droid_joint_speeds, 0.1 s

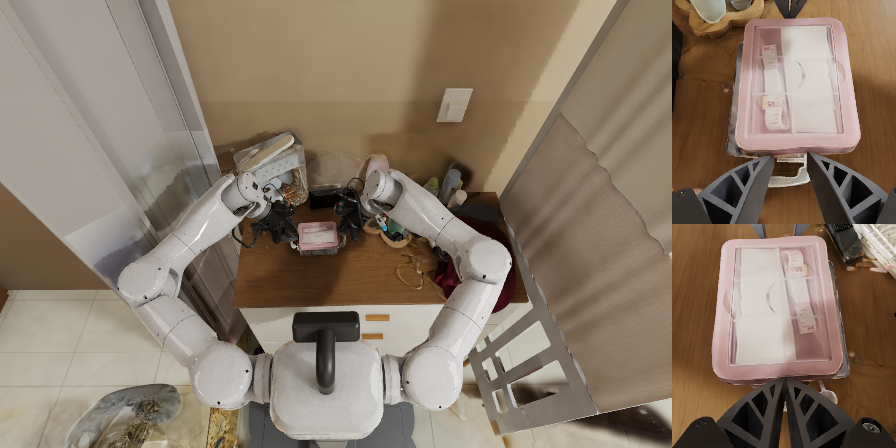R joints 10 -52 -10 -82 47 35 64, 473 -38 96, 0 49 -87, 100 2 1, 0. L joints -4 -40 -1 -87 -37 37 -71, 465 113 97, 3 -49 -87, -100 -6 0, 35. Camera -160 -17 1104, 55 0 -83, 0 -100 0

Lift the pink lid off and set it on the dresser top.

[0.02, 0.35, 0.06, -0.66, 0.10, 0.28, -0.25, 1.00, 0.02, 0.33, -0.06, -0.61, -0.11, 0.26, 0.19, 0.60]
